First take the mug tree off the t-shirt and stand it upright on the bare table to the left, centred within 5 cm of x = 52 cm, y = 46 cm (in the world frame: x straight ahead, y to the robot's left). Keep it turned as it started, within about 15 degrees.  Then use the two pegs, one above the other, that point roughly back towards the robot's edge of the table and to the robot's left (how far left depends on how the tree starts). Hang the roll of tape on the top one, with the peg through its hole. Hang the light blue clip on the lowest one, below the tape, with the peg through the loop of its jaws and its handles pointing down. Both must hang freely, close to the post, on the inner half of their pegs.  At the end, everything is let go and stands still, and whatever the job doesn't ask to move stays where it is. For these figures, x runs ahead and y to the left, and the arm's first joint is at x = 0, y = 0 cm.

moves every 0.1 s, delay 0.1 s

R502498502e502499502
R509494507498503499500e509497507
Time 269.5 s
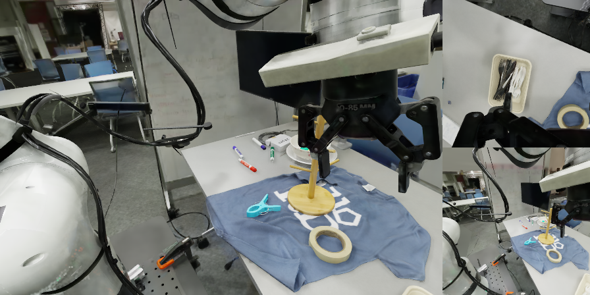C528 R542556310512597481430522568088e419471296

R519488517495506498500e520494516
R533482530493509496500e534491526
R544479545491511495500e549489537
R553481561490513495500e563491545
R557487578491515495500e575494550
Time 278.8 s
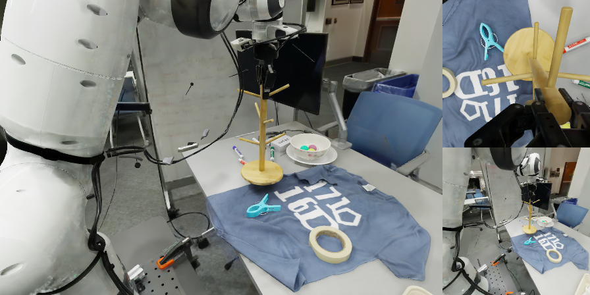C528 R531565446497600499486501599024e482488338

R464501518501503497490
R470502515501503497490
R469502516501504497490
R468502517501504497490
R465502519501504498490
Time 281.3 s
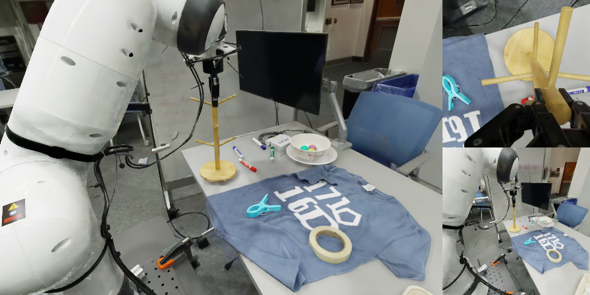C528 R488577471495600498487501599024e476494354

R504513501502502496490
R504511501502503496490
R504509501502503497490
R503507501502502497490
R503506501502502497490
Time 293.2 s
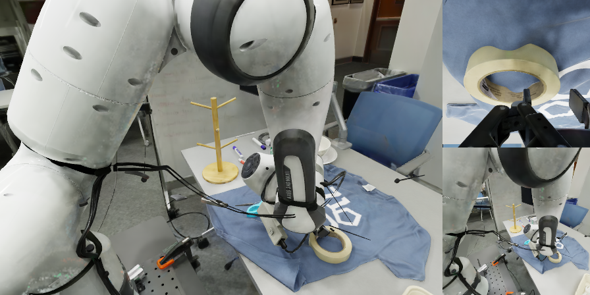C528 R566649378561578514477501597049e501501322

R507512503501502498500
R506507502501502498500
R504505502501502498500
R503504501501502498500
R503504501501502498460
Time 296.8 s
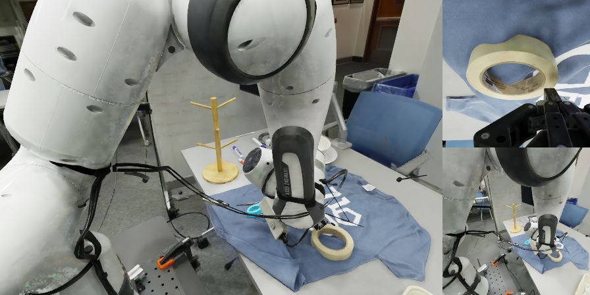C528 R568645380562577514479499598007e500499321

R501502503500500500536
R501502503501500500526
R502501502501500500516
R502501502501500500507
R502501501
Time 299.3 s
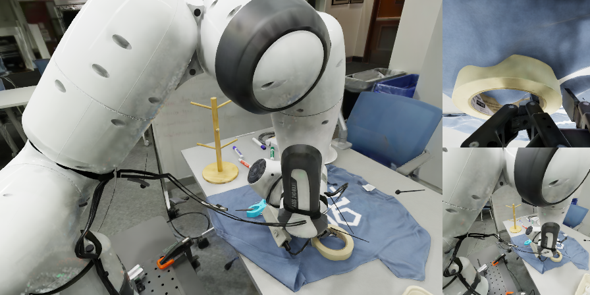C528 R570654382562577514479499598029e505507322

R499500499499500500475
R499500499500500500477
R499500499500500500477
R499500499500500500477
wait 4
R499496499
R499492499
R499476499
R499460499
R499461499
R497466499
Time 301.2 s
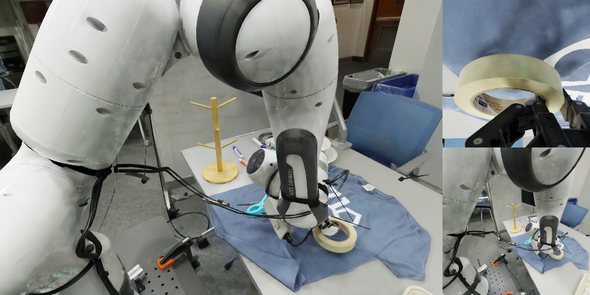C528 R571646382563576514479500598022e501501322

R498492499
R499494499
R500498499
hold
R500502499
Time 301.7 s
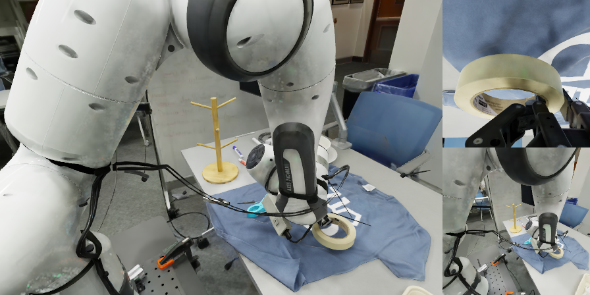C528 R570644381563577514479500598022e499499322

R500503500
R501502501
R501502501
R501502502
R501502501
R501502501
R501502501
R493485515498499493490
R486467529497498486490
R474454542495498481490
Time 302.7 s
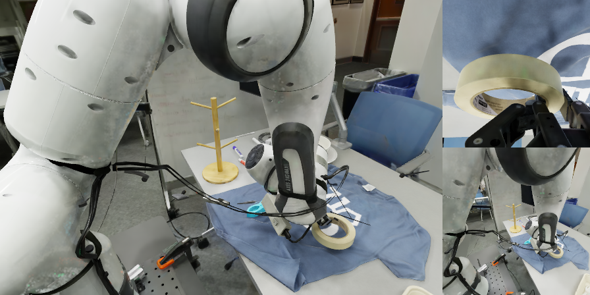C528 R570643383564576514478500598022e498498323

R465446549495497477490
R462447544496497478490
R464452535497497480490
R469458525498498482490
R480468513499499486490
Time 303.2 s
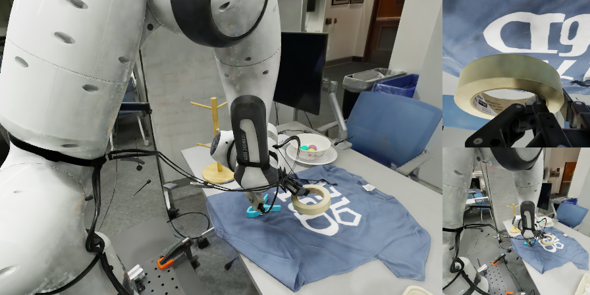C528 R557630402578561514474510596022e489492332

R479471513500499487490
R476471516500499487490
R471469522501498485490
R474472519501499487490
R471472520502498487490
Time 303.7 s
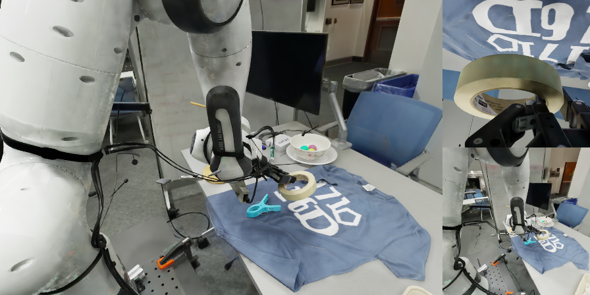C528 R548623409585551516472517595022e483489337

R470472519502498486490
R466470521502497485490
R472474517503497487490
R469475517503497487490
R467474517503496486490
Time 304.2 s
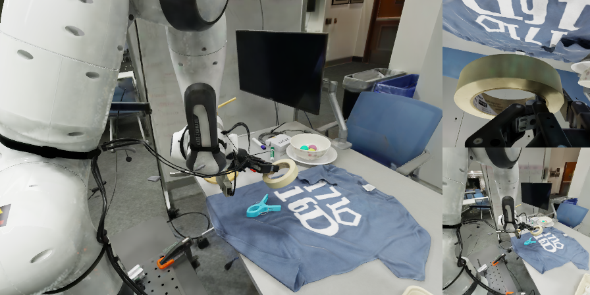C528 R537617417590540519471522593022e478488343

R463473518503496485490
R468477516504496488490e487500513
R466479516504496488490e488503515
R465481516504496487490
R460483517504495486490
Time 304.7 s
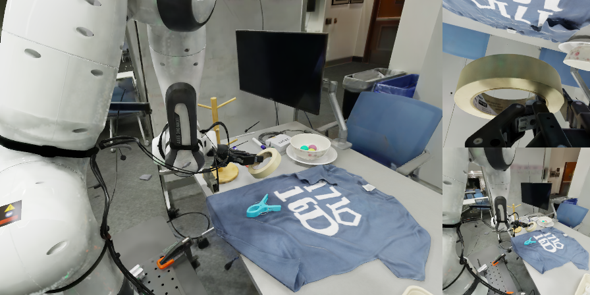C528 R525610423593527524468526591022e473488347

R466487515504496489490
R463488515505495489490
R461487515505495487490
R457485516505494486490
R463488514505495489490
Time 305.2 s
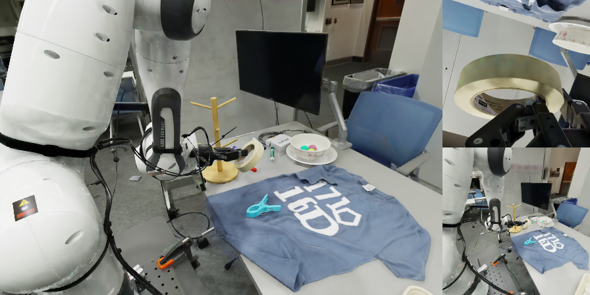C528 R512606428594514531466530589022e470491354

R461489514505494489490
R460487514505494487490
R456486516506493485490
R462489514505494488490
R461489516505493488490
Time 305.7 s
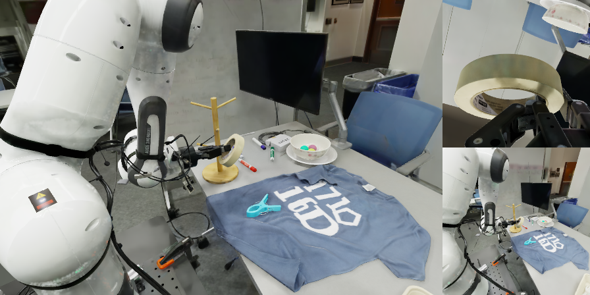C528 R497602433593501538464534587022e466496362

R461488519505492487490
R458486522506491484490
R466489521505492487490
R464489524505492485490
R463487526504491484490
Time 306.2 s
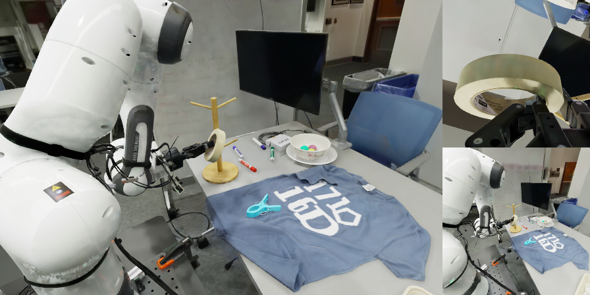C528 R484599436588488545462537585022e460501369

R459485529504490482490
R457484532504489481490
R456482534504489480490
R459482534504490481490
R462480537504490480490
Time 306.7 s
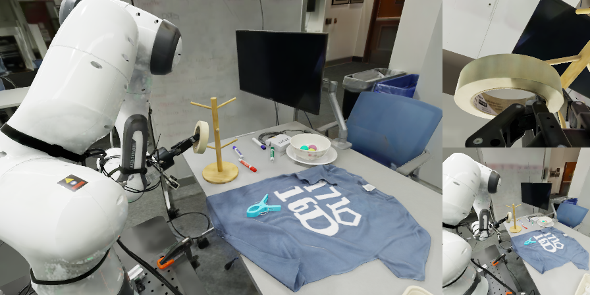C528 R471595445579471554461545581022e453507376

R463479539503490480490
R466479538503491480490
R470477541502492480490
R472476544501492480490
R474476544500493480490
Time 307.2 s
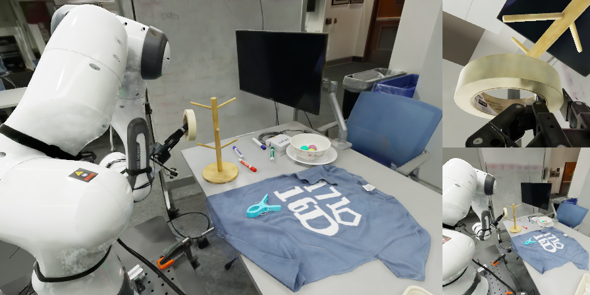C528 R461588457566457561465554576022e445511379

R479479543498494482490
R483484540496495485490
R486486536495496487490
R488486531496496489490
R488486527497496491490e479494497
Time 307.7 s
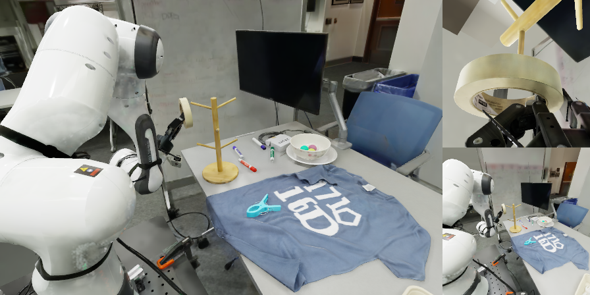C528 R458583469556449565476565572022e441511380

R489487523496497492490e479491495
R489488520495497493490
R491488517494499495490
R494489515494500495490
R496489514494500496490
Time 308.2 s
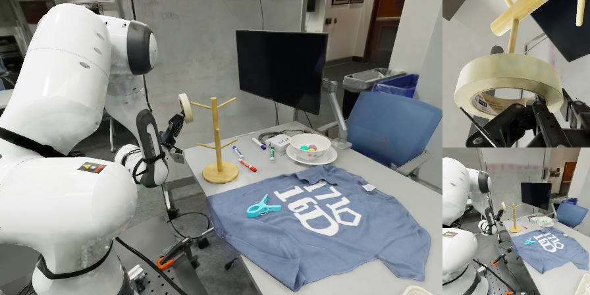C528 R459582475553450568482572567022e438510380

R496490512495500496490
R494490510497499497490e485490494
R492491507499498498490e484492495
R490491506500497499490
R489491506501497500490
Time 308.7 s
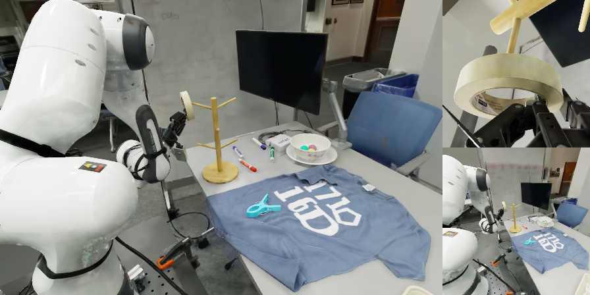C528 R460582478554452570487577562022e437508378

R490492506501497500490
R493492505501497500490
R496495503
R499498501
hold
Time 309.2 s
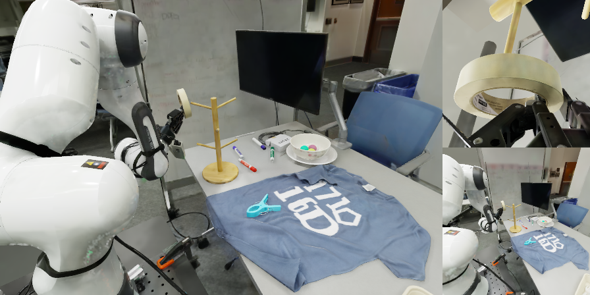C528 R457579479551452571487577562022e435507377

R502502498
R501502498
R500502498
R500502498
R500502498
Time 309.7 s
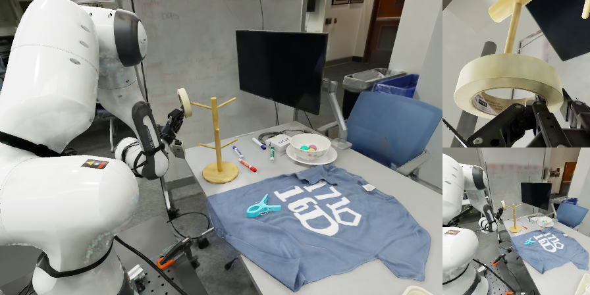C528 R458579479551452571486577563022e435506377

R500502499
R500501499
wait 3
R512505498499502503490
R525510497498505505490
R536516498497507510490
R539518500496508512490
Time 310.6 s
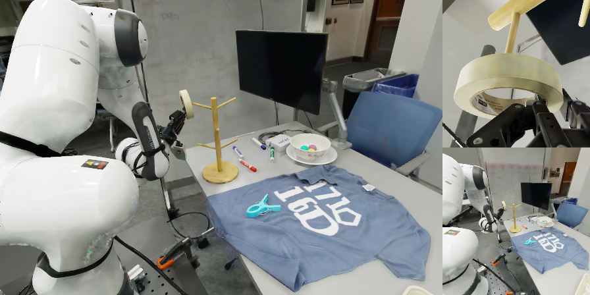C528 R461581478554454570485577562022e435506377

R531513502497507511490
R524510504497506510490
R520508505498505509490
R518507505498505508490
R513504505499504506490
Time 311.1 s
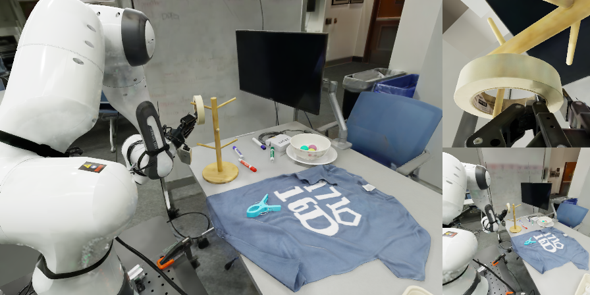C528 R471587478563463568481578560022e439506377

R511504504499503505490
R510505504499503505490
R510506504499503505490
R510506504499503505490
R508507504500503504490
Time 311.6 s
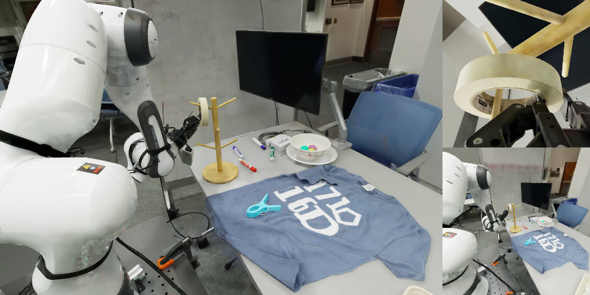C528 R475590478567467567478578559022e440506377

R506508504500502503490
R504508505
R504507505
R504507505
R504506505
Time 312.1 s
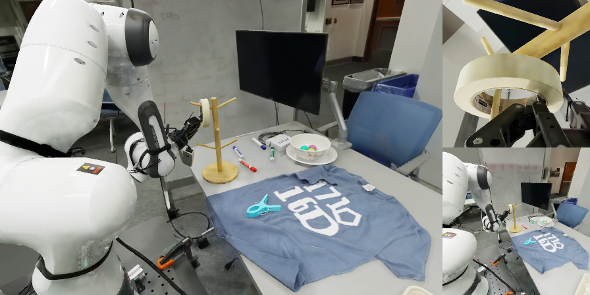C528 R475591477568469567477577559022e441506377

R504505505
R504505505
R504505505
R503505505
R502504504
R501502502
hold
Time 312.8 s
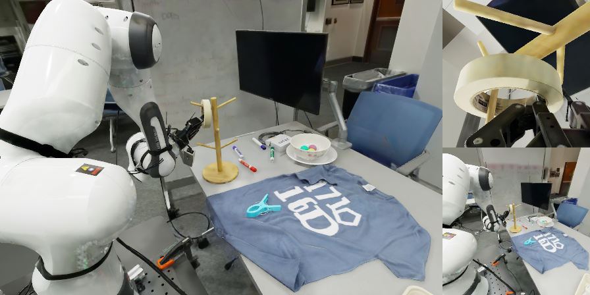C528 R477592479569469566477576560022e442507378

hold
hold
hold
hold
hold
hold
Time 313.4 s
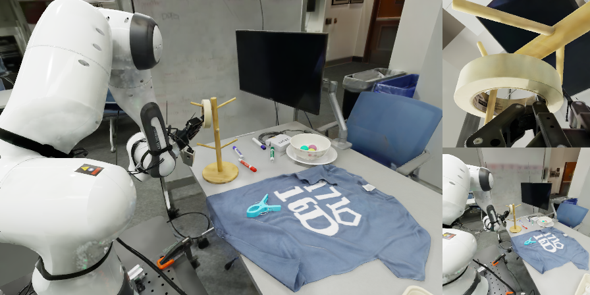C528 R477592479569470565477577560022e442508378

hold
hold
R499500499500500500521
R499500499500500500521
R499500499500500500521
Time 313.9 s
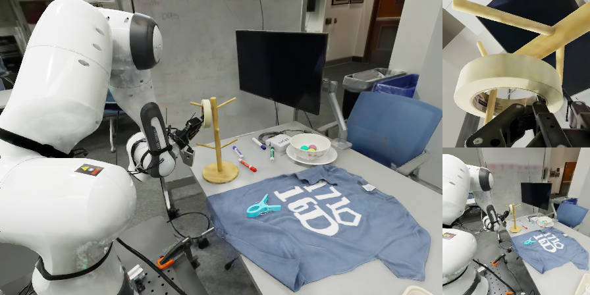C528 R477592479569470565477577560026e442508378

R500500499500500500514
R501499499500500500505
R502499499
R502499499
R501499499
R501499499
R501499499
R501499499
R501498499
R492502491
R482506482
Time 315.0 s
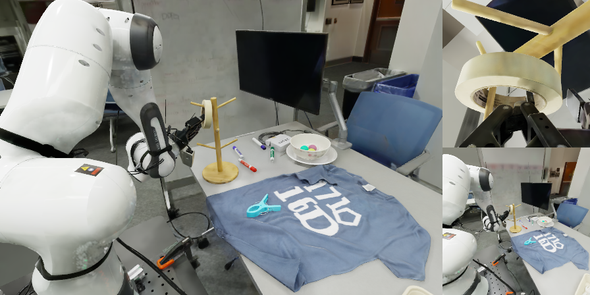C528 R476593479569470566477577559044e442508378

R473511472497502504500
R466513466495505508500
R471507472496504507500
R476512472492505511500
R483518469489507514500
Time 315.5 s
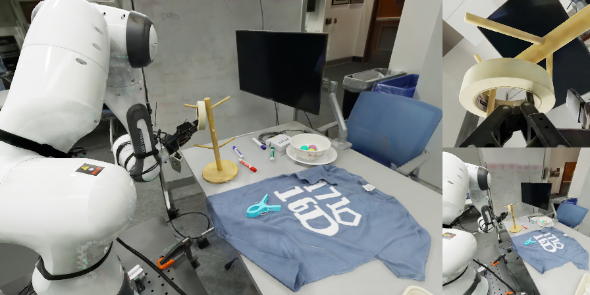C528 R469595470574476563476578558044e440505376

R492524467486509518500
R498529465484510522500
R509534464482510524500
R517539463482510525500
R525543462482510526500
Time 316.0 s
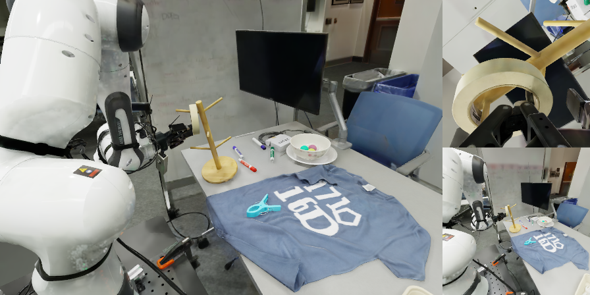C528 R467596461584498554469580551044e440496369

R530548460482511527500
R533554458481511528500
R533560457481511529500
R521561464485508525500
R500500500500500500500
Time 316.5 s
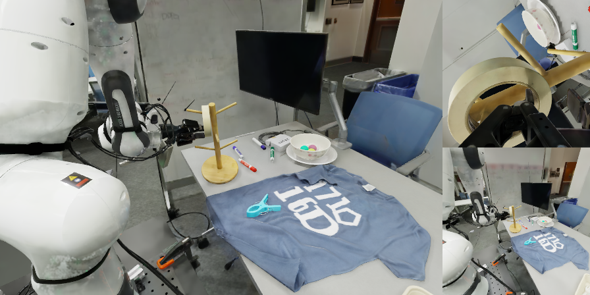C528 R479596452588521542460581544044e445485358

R500500500500500500500
R494499505
R495499504
R496499504
R496499504
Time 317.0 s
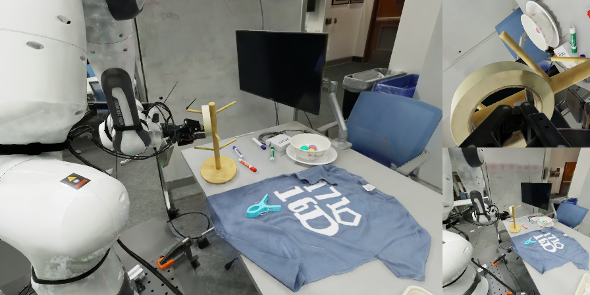C528 R480596452588523542459580543044e445484356

R497499504
R497499504
R497499503
R498500503
R499501502
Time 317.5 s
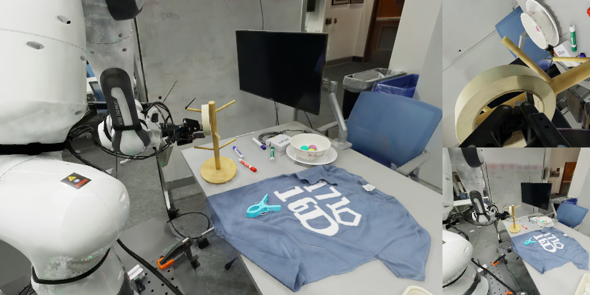C528 R479595452588522542459580543044e445484356

R501502501
R501502501
R501502500
R501502500
R501502499
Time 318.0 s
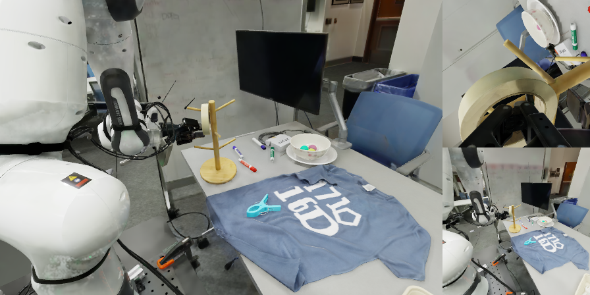C528 R479595453588521542460580544044e445485357

R501502499
R500502499
R500502505502497496500
R500501510504494491500
R500501515506492489500
R499501518507491489500
R498500520507491490500
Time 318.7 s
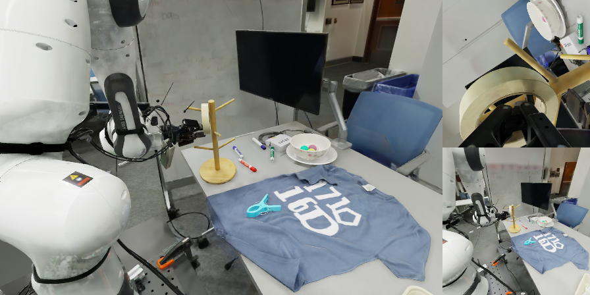C528 R479595454588513546464583544044e445487360

R498499521507492491500
R497499522507492491500
R497499522507492492500
R497499521506493492500
R497499521506493492500
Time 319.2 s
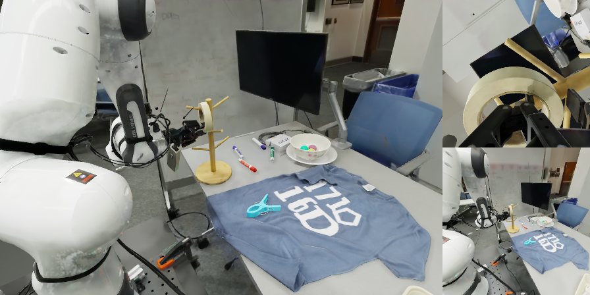C528 R479595461584500554471584546044e445493366

R498498521506493493500
R498497522506493493500
R498496523507493493500
R498495523507493493500
R498494523506493493500
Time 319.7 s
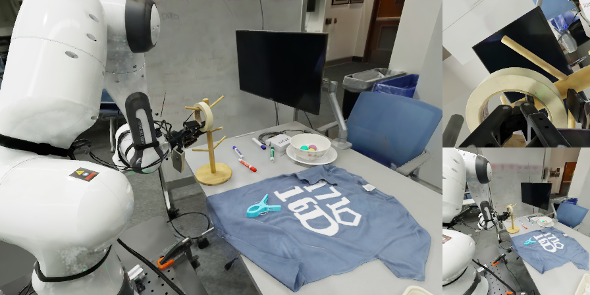C528 R478596466580490559476585547044e445498371

R497494521506493494500
R497493519506494495500
R497492517505494495500
R497492517505494496500
R497492517505494496500
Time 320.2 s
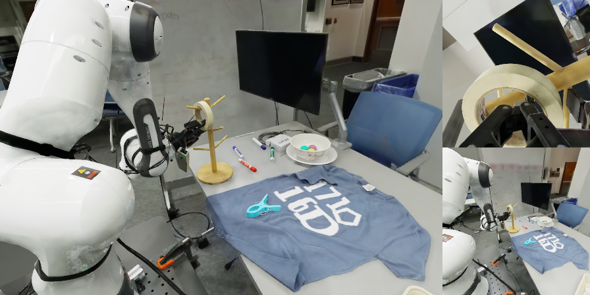C528 R478596471576482562480585549044e444503375

R497492515505495497500
R497492512504496498500
R497492510504497499500
R497492508503497499500
R497492507503497499500
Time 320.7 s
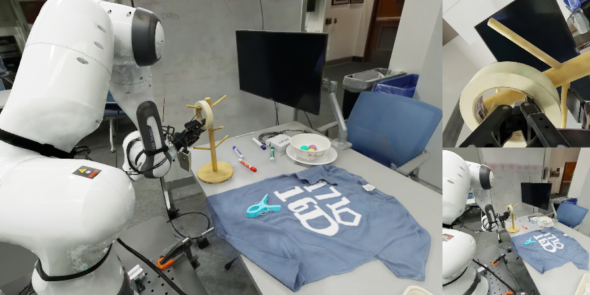C528 R478596474574478563482584550044e444505376

R497493507503496499500
R497493507503496499500
R498493506502497500500
R499495504
R500496502
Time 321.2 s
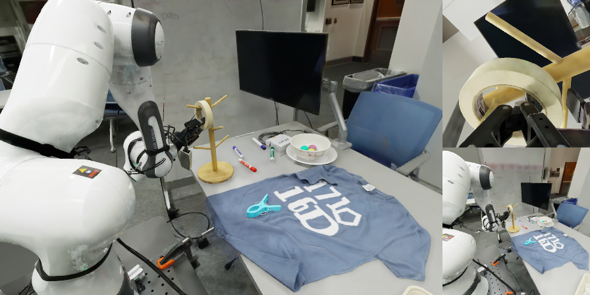C528 R477595475573477565481584552044e444505376

R500497500
hold
hold
hold
hold
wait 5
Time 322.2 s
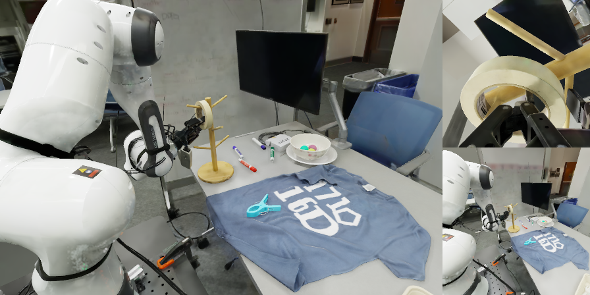C528 R477594476572476565481583552044e444505376

hold
R500502498
R500502499
R500502500
hold
